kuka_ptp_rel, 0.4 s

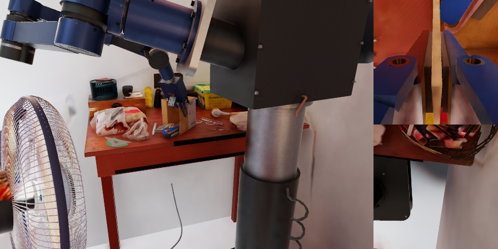R joints -158 -138 -112 84 -112 133, 333 -426 259, 2 1 -100, 0 -100 -1, 75. L joints 9 50 -116 -54 46 128, 410 59 88, 32 -44 -84, 80 60 -1, 3. Camera -552 466 405, 86 -38 -33, -40 -92 0

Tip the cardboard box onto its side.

L: PTP_REL {A1 -1.03, A2 0.67, A3 1.07, A4 -2.76, A5 0.42, A6 1.76}
L: GRIP(0.0)
